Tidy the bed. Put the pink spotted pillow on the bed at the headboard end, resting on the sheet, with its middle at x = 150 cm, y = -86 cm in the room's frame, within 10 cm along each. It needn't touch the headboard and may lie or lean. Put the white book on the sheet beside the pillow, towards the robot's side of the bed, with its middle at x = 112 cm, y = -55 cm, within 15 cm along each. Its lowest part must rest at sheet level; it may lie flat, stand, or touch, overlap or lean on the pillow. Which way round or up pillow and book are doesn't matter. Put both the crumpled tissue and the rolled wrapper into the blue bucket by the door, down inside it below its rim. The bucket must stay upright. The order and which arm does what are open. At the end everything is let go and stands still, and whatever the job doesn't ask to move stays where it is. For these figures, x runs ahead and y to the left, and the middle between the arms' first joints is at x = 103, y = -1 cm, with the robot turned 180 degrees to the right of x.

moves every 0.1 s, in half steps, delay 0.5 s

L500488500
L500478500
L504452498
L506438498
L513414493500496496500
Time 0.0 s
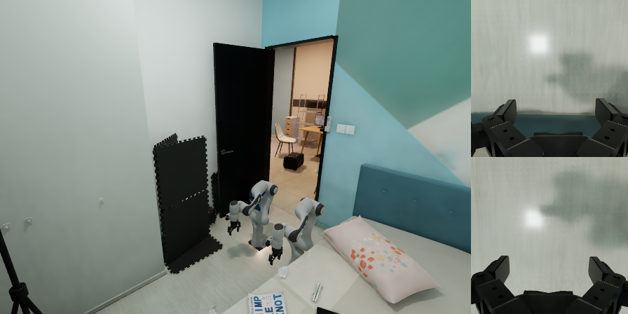C517 R498833708500600501576499565085e587747786 L580831613498600501575501566085e670748692

L517404491498492494500
L525386486499488492500
L529378482499484490500
L542378475497480486500
L546384469497476484500
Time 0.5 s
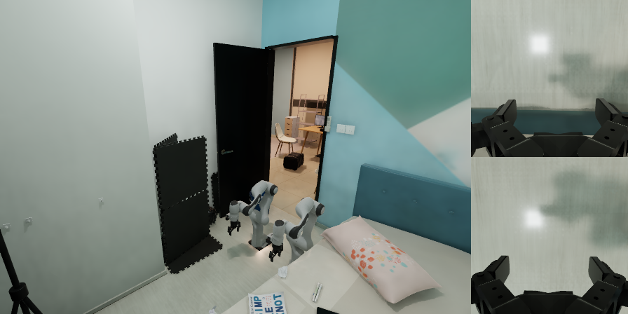C517 R498833708500600501576499565085e587747786 L581818612498600501575501567085e671748693

L559396464495472482500
L567400456495470482500
L577414451495470480500
L584424449497470480500
L594440444497470482500
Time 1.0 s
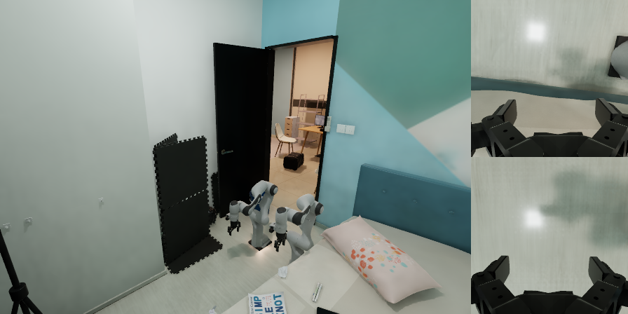C517 R498833708500600501576499565085e587747786 L590788607507600498562497578085e667747692

L600448442495470484500
L608464441495472482500
L608474441497472482500
L610492441497470482500
L614500441495470482500
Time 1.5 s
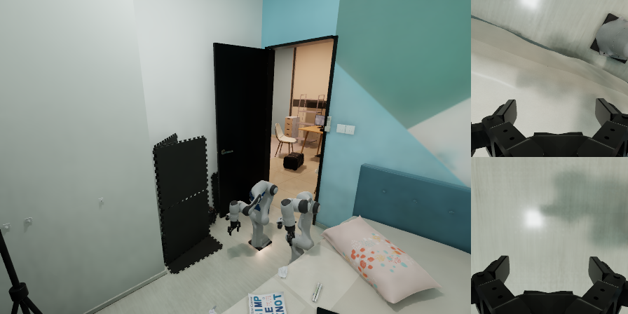C517 R498833708500600501576499565085e587747786 L612767594524597498537493593085e658743687

L614512445495472482500
L612520445495472482500
L611534451495472484500
L611542453495476486500
L601544465495480488500
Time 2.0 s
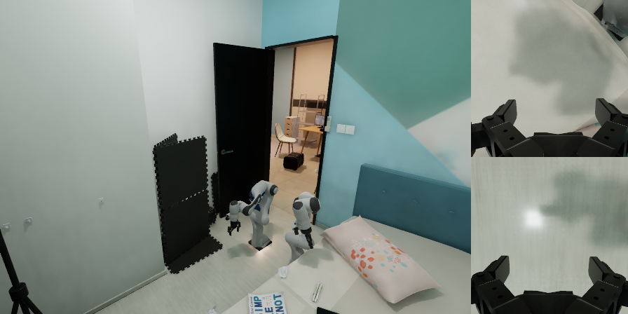C517 R498833708500600501576499565085e587747786 L645762578541591504505493600085e653741680

L592544470497484490500
L568540476499490492500
L557534482498494494500
L539524489
L526516494
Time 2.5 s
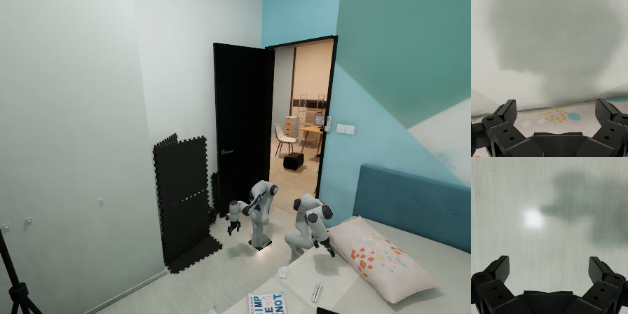C517 R498833708500600501576499565085e587747786 L673771567551585511482498598085e651740676

L512508497
L504502498
hold
hold
L506500500
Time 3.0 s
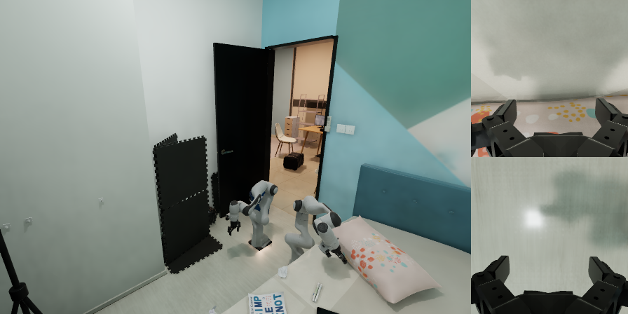C517 R498833708500600501576499565085e587747786 L685778564553584513477500597085e651740674

L512500503
L526500508
L534500508
L549502509500498500500
L558502506500496500500
L572502503500492498500
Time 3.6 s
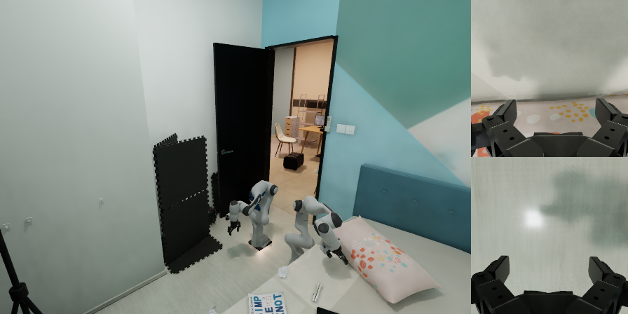C517 R498833708500600501576499565085e587747786 L686778564554583513478500597085e652740674

L576500499500488496500
L584500496502484494500
L591500494505482492500
L598500498505482492500
L596498502505482492500
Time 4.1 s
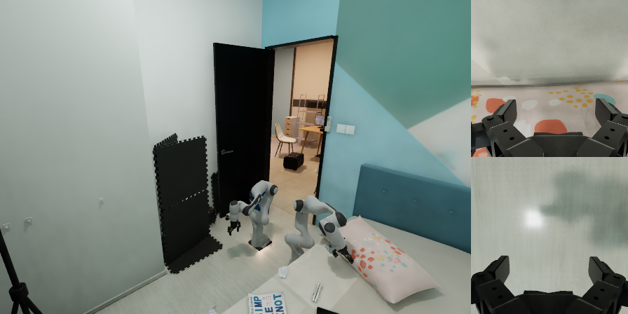C517 R498833708500600501576499565085e587747786 L699778567553583514474500597085e653740674

L594498508504482494500
L596500510504482494500
L595500514505484492500
L593500520505486492500
L590500526505486492500
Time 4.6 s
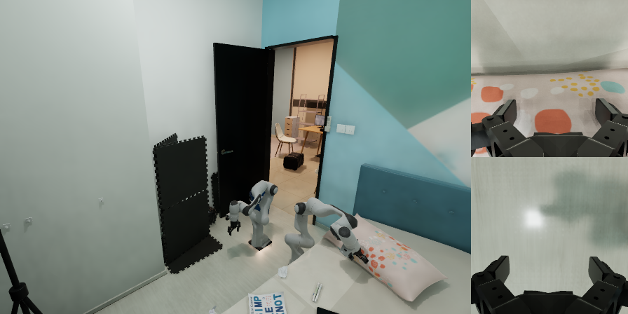C517 R498833708500600501576499565085e587747786 L725778567556579526458500591085e652740664

L590500528504486494500
L590500532504488494500
L588500534504490494500
L586500540504492494500
L585502544504492494500
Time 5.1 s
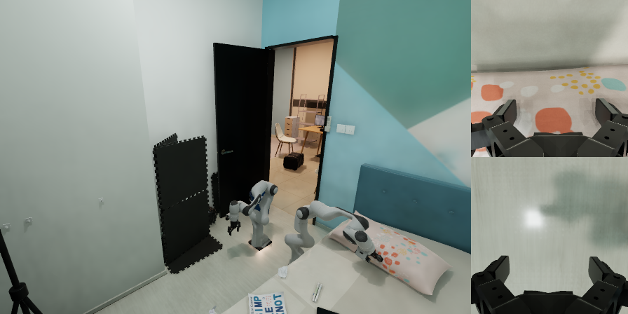C517 R498833708500600501576499565085e587747786 L746778572556575536446500584085e653741654

L583502548504492496500
L581502549502494498500
L577502549500496498500
L573502549500496500500
L559502542
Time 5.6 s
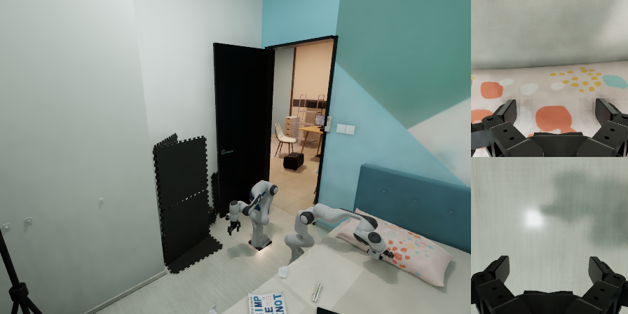C517 R498833708500600501576499565085e587747786 L769778583557569544439500579085e656743646

L550502533
L533504520
L523502514
L512502505
L504502500
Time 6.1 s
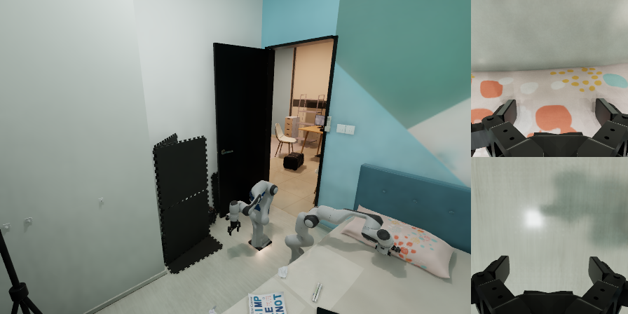C517 R498833708500600501576499565085e587747786 L788778596556568548435500576085e659745643

hold
hold
L492496493500500500470
L485490487500500500470
L464480476500498500473
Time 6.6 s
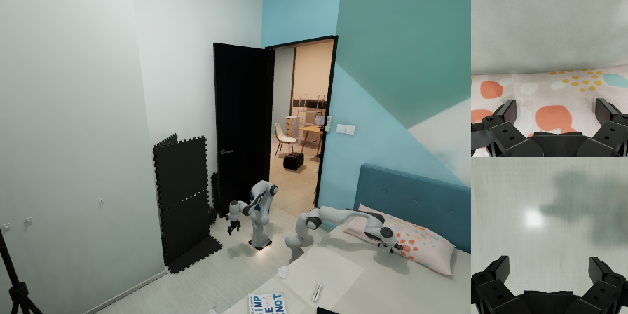C517 R498833708500600501576499565085e587747786 L793778600556568548435500576085e661746641

L450474471498498502483
L429468459496496504493
L417466454494496506500
L397466445489494509500
L388468440487494511500
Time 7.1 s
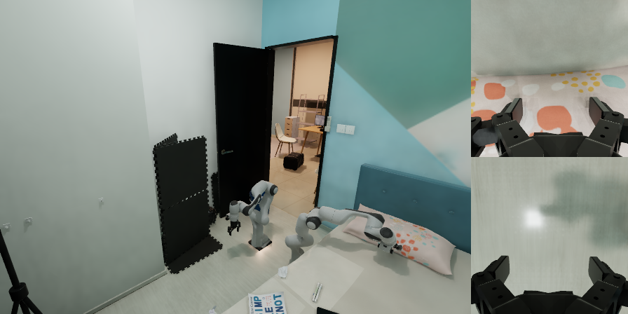C517 R498833708500600501576499565085e587747786 L788775596555569547435500576059e660745641

L382472440487494513500
L382478440485494513500
L380486440485492515500
L379488444485492515500
L379490444485492513500
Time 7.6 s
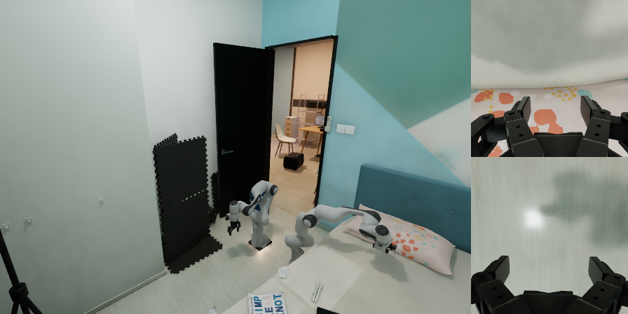C517 R498833708500600501576499565085e587747786 L767768584549575544433501574055e656745642

L380492442485492513500
L377496444485492515500
L377496446485492515500
L377500446485492513500
L375502448485492513500
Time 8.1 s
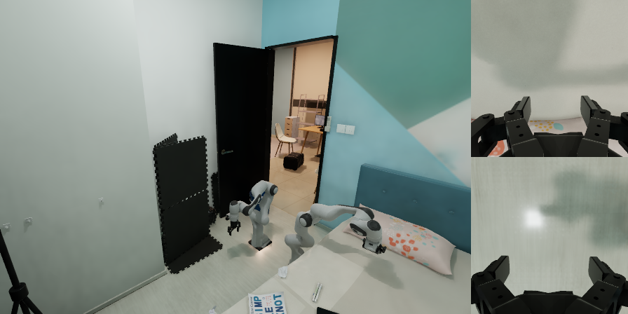C517 R498833708500600501576499565085e587747786 L736764568537586535429503570055e652744641

L377504448485492515500
L377506450485492515500
L377508448485492515500
L377512444485494515500
L382516440483494513500
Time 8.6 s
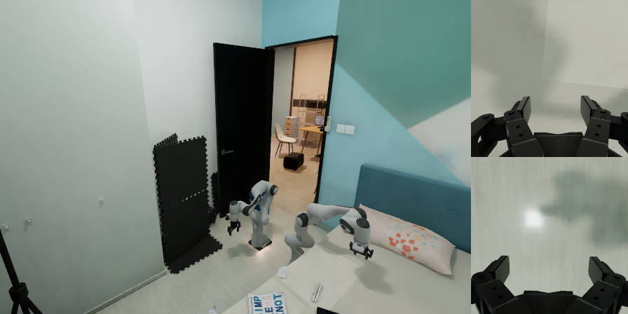C517 R498833708500600501576499565085e587747786 L700764552523595523424503564055e648745639

L384520440485492513500
L384530442487494511500
L387536444489494511500
L401542449491496507500
L413542456493496508500
